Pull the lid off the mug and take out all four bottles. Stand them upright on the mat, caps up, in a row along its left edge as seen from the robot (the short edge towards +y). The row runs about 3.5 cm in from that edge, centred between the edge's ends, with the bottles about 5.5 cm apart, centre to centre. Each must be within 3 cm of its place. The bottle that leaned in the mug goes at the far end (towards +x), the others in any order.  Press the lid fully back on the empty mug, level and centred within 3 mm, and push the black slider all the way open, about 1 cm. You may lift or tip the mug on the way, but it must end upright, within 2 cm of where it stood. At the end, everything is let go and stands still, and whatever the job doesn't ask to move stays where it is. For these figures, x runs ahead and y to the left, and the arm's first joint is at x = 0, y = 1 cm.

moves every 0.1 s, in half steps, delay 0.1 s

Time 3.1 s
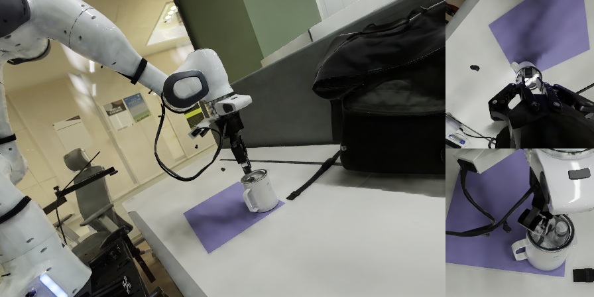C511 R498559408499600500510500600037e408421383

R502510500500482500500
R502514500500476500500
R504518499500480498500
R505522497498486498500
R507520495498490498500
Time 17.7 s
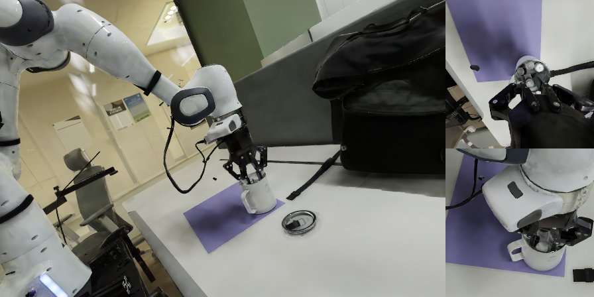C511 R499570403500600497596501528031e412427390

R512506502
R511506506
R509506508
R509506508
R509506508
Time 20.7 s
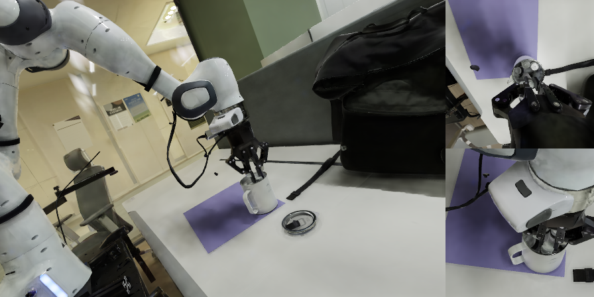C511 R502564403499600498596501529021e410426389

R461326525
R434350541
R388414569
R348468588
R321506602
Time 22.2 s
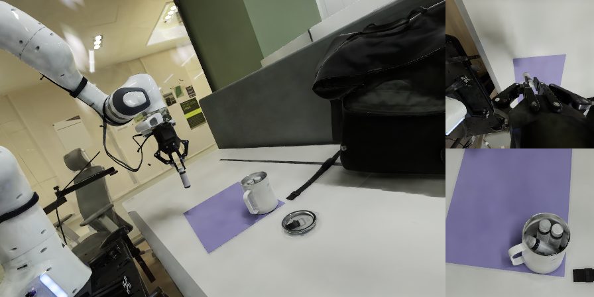C511 R439549448499600498595502530021e378409383

R481632503
R491614503
R495590505
R494560509
R497538514506500499490
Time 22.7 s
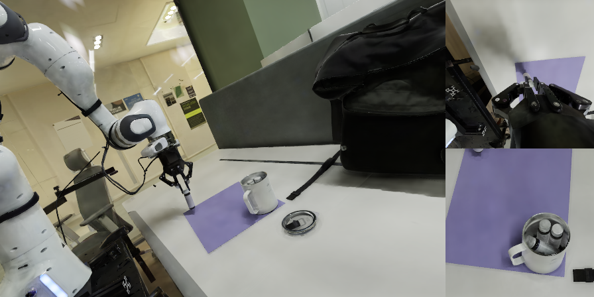C511 R435569447500600496596501528021e385415394

R499518516508500499490
R499506514508498499490
R498504512506498499490
R498504510506498499490
R498504510506498499490
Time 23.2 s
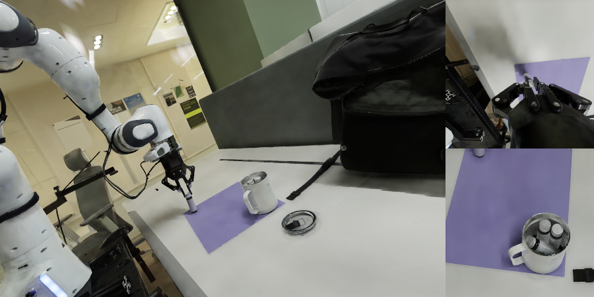C511 R435573447500600497596501528021e387417397

R498504510506498499490
R497504508
R498504502
R496504499
R496504499
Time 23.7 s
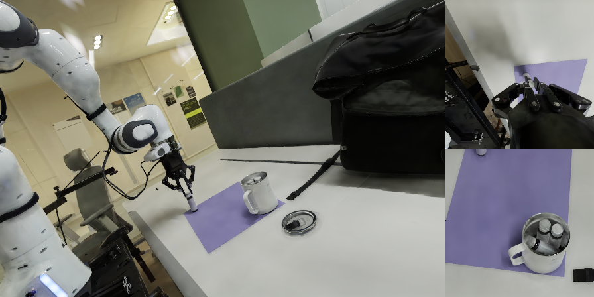C511 R436573449500600499596500528021e388417398

R496504499
R496504497
R496504497
R498502498500500500515
R498502498498500500515
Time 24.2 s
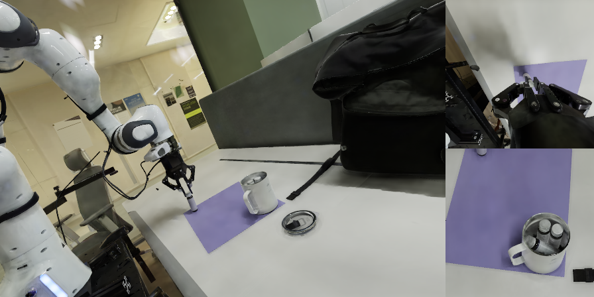C511 R436573449500600499596500529021e388417398

R498482498498500500515
R500462498500500500507
R509418496500498500500
R516376489500496500500
R552382463498462500500
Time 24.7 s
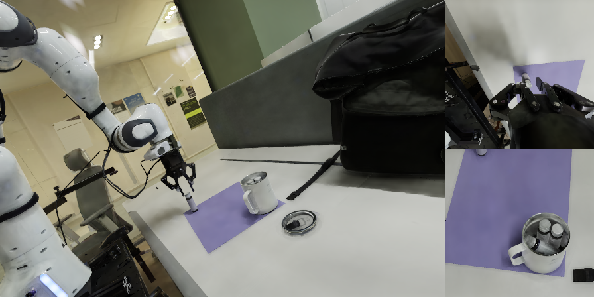C511 R436570449500600500596500529036e387416396

R553406455498456500500
R575438434498432502500
R559466442496442501500
R579480435496426501500
R564486449496438501500
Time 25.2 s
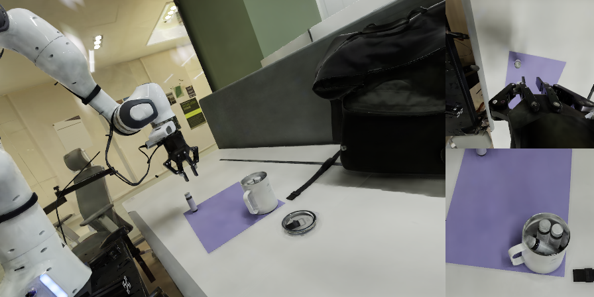C511 R448558443501600502582498557036e384412387

R586488440496426501500
R572492452495438503500
R590494443495426503500
R571496456495440503500
R591496447495426503500
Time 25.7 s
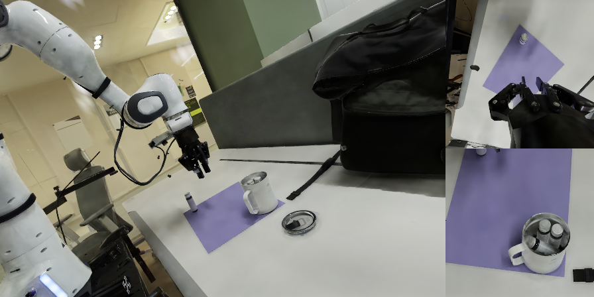C511 R463557433502600502549498587036e389413385

R571496458495440505500
R591494447495424505504
R570494460497440506500
R593494448497424504500
R570494462497440504500
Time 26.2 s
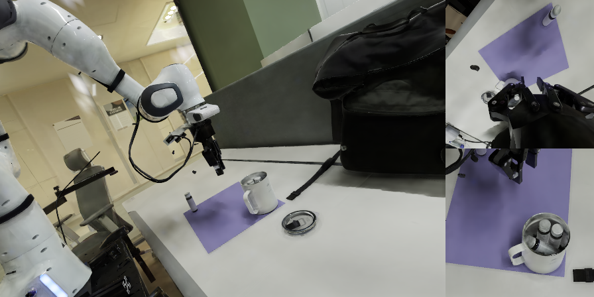C511 R478557423502600501508499600040e397416385

R583504456497428504500
R592514452497418504500
R574526463497436506500
R551536475497462506500
R526528492497482506500
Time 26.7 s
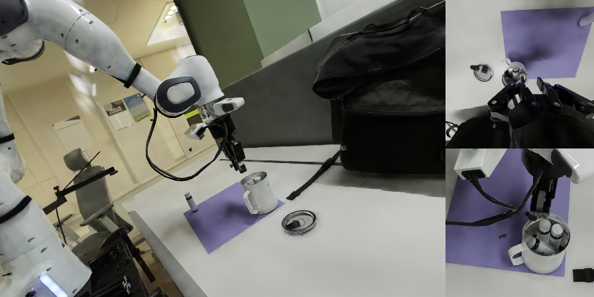C511 R493560414502600501465500594040e405420384

R509512504497492504500
R504496509
R505486505
R504484501
R504486499
